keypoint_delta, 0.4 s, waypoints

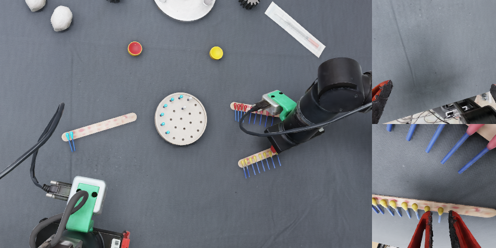R 367 697 27, 2 93 -37, 92 13 37, 14. L 2 598 -102, 22 97 12, 96 -20 -20, 99. Camera 719, 24 97 10, 97 -24 0

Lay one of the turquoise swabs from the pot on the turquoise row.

R501498500503501502495500499 L500500500496501501504499499
